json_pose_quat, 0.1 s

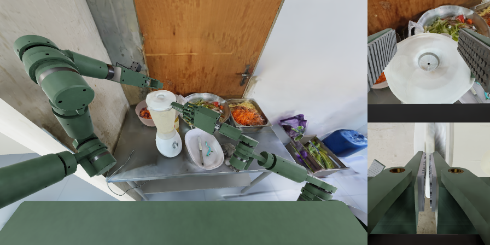R 568 42 426, 58 81 -1, -1 0 -100, 3. L 593 126 523, 73 -34 -59, -41 -91 0, 60. Base. Head 0 48. Camera 113 -1 804, 68 0 -74, 0 -100 0
{"right": {"position": [0.568, 0.042, 0.426], "rotation": [0.671, -0.675, 0.218, -0.214], "gripper": 0.003}, "left": {"position": [0.593, 0.126, 0.523], "rotation": [0.098, 0.871, -0.188, 0.443], "gripper": 0.060}, "base": [0.000, 0.000, 0.000], "head": [0.000, 0.837]}

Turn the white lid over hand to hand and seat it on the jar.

{"right": {"position": [0.567, 0.044, 0.423], "rotation": [0.665, -0.681, 0.218, -0.213], "gripper": 0.000}, "left": {"rotation": [0.097, 0.871, -0.189, 0.442], "gripper": 0.062}, "head": [0.000, 0.835]}
